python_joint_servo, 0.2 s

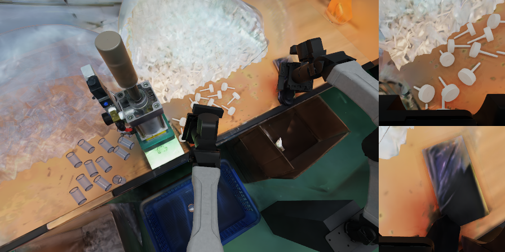R joints -13 140 124 -51 9 19, 518 -432 23, 34 -23 -91, -55 -84 1, 74. L joints -33 144 119 -16 -13 10, 552 -3 27, 74 -22 -64, -48 -83 -27, 44. Camera 336 126 716, 32 -18 -93, -48 -88 0
right.servo_j([-0.222, 2.449, 2.168, -0.886, 0.151, 0.332])
right.gripper.move(0.074)
left.servo_j([-0.584, 2.506, 2.072, -0.286, -0.227, 0.173])
left.gripper.move(0.044)

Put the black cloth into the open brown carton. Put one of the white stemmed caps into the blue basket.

left.servo_j([-0.585, 2.502, 2.071, -0.287, -0.230, 0.175])
left.gripper.move(0.043)
